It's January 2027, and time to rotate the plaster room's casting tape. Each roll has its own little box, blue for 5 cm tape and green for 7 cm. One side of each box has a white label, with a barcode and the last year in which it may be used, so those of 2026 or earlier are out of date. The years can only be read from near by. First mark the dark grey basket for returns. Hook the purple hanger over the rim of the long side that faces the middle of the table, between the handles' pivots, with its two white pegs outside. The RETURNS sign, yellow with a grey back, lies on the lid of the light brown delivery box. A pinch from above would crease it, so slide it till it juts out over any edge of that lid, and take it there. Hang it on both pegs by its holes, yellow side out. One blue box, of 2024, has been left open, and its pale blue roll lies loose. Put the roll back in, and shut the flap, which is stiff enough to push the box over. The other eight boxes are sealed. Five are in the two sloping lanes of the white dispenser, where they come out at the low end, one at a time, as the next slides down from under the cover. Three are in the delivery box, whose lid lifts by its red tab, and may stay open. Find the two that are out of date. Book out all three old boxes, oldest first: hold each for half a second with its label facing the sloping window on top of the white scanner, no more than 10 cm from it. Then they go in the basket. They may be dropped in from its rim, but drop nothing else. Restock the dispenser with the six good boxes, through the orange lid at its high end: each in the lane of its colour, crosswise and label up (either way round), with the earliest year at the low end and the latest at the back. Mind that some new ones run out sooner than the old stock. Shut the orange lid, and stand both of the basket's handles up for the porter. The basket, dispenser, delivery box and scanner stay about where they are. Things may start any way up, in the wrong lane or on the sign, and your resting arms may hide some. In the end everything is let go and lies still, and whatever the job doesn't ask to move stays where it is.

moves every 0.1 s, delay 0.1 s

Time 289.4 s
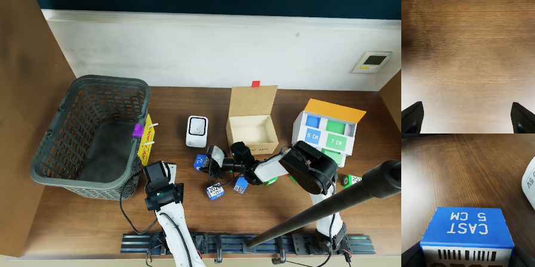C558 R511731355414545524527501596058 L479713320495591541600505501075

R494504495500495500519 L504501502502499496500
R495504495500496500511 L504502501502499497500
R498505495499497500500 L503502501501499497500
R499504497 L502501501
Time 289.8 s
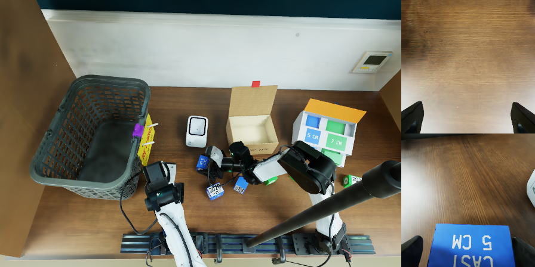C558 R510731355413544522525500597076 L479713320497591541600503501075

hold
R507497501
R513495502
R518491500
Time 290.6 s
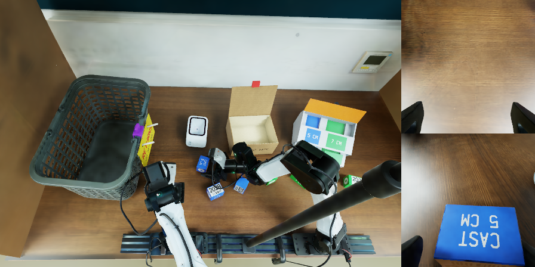C558 R514731352413546518521502598076 L480714320498591542600501502075

R513477502502502501500
R512482502
R512485501
R512483502
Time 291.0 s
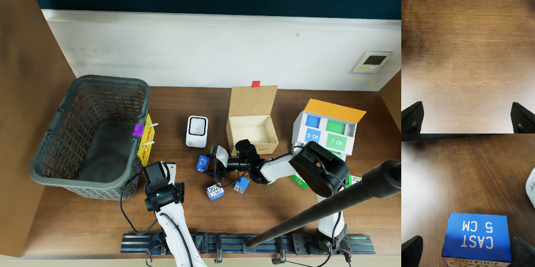C558 R515726352413546519521501598076 L480714320498591542600501502075

R512481502
R512481502
R512482502
R511486502
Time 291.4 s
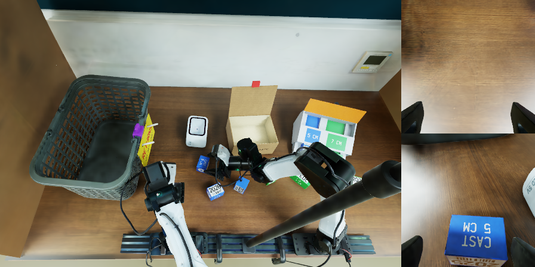C558 R516724352413546519521501598076 L480714320499591542600501502075

R510489502
R510491502
R510492502
R510492502
R510491502
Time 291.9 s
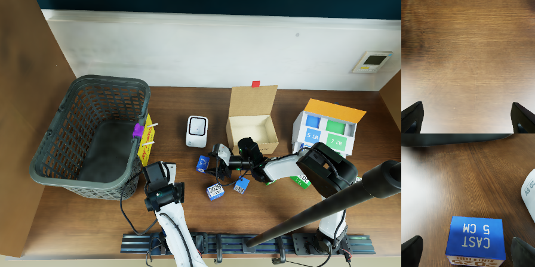C558 R517722352413545519521501598076 L480714320499591542600501502075

R507492502
R504495501
hold
hold
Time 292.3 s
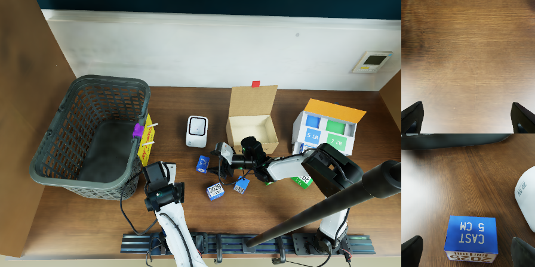C558 R518720352413544520523500597076 L480714320499591542600501502075

hold
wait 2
R499497496496505496500
R498494491492509492500
R497489491491514490500
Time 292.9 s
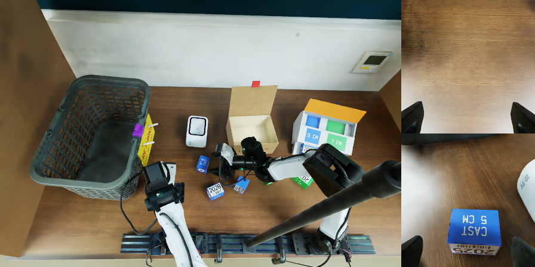C558 R520721351415549520524503597076 L480714320499591542600501502075

R494486492491517490500
R494486496491519490506
R493484501492520490506
R493483501493521490505
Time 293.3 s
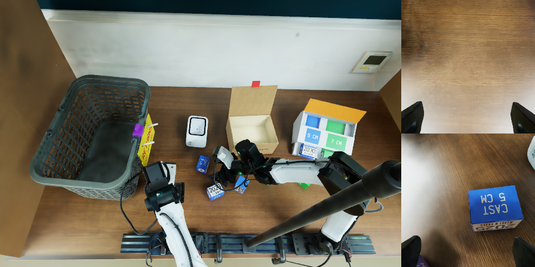C558 R521721344427565521537512592080 L480714320499591542600501502075

R493484500494521490500
R493485498494521489500
R493486497495522489500
R492486496496522490506
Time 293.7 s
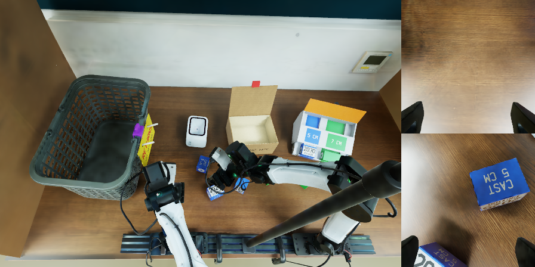C558 R523720339444580522554515583083 L480714320499591542600501502075

R492488494496522490506
R494491492496522489500
R494497490496522489500
R496504488496521489500
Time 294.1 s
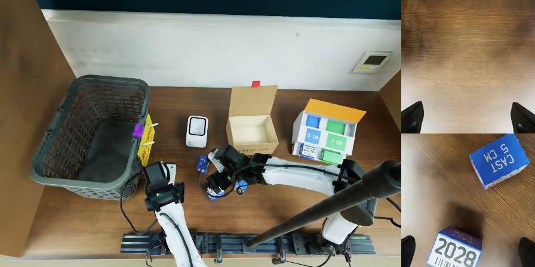C558 R523717334460589523568512573089 L480714320499591542600501502075

R497510488496520489500
R497510490497517490500
R494507497500513495500
R494506498501510496500
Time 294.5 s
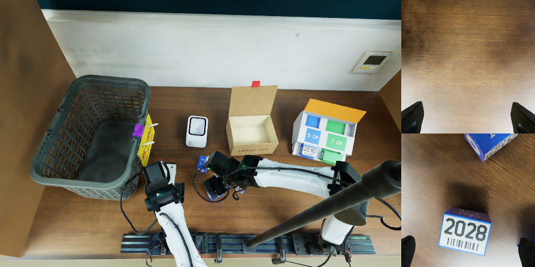C558 R525717328476595521580507560089 L480714320499591542600501502075

R496507497501509496500
R496507496500508495500
R496508495500507495500
R495508496501507496500
